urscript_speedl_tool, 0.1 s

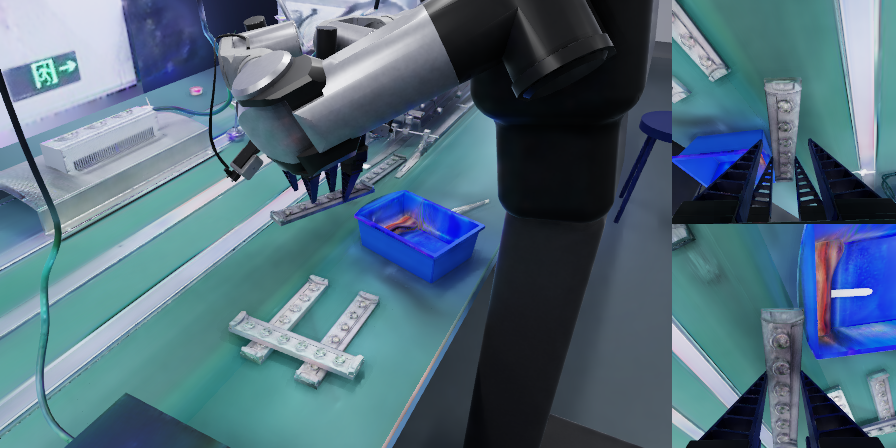R 7 514 955, 0 100 0, 59 0 -81, 39. L -61 488 908, 16 98 13, -60 -1 80, 57. Camera 614, 0 52 85, 100 0 0

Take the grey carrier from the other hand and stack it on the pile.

speedl(in_tool([0.000, 0.000, 0.000, 0.00, 0.00, 0.00]), a=5) # right
rq_move(255) # right
speedl(in_tool([0.010, 0.000, 0.046, 0.03, 0.00, -0.01]), a=5) # left
rq_move(111) # left
